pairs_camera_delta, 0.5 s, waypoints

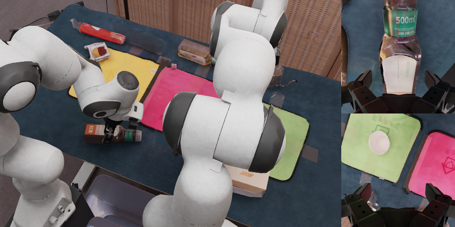R 261 -142 1204, 0 54 84, -100 -4 3, 85. L -229 62 1351, -32 48 81, -6 85 -53, 85. Camera 1226, 0 -54 -84

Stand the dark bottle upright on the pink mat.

R: position x=+0 y=+0 z=+0 grip=+1 | L: position x=-1 y=+14 z=+18 rotation rx=-0.5 ry=+1.2 rz=-1.2 grip=+1
